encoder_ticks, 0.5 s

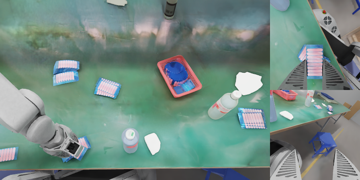R joints -138 -62 66 -168 114 -63 -54, 370 -256 94, 78 3 -63, 34 -86 37, 119. L joints -80 19 147 -144 -158 39 11, 235 115 58, 0 0 -100, -75 -66 0, 51. Camera 419 -101 831, 19 42 -89, 92 -39 2
482,1340,2795,134,3341,1331,1429,119,1133,2266,3721,413,247,2491,2173,51

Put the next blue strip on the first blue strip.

482,1340,2795,134,3341,1331,1429,119,1134,2267,3724,413,250,2491,2173,65
